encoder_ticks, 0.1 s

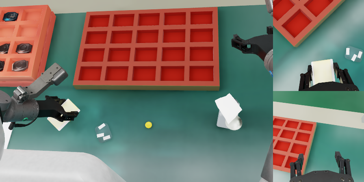R joints -6 16 24 -116 -10 55 48, 470 -334 224, 80 21 -57, 25 -97 1, 72. L joints -3 53 37 -121 -54 56 12, 331 161 68, 38 -32 -87, -63 -77 1, 51. Camera 19 -203 874, 41 19 -89, 9 -98 -16
1982,2228,2318,725,1931,2672,2592,72,2012,2656,2468,667,1435,2689,2184,51

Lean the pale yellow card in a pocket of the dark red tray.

1982,2228,2318,725,1931,2672,2592,72,2008,2659,2469,661,1433,2689,2186,45
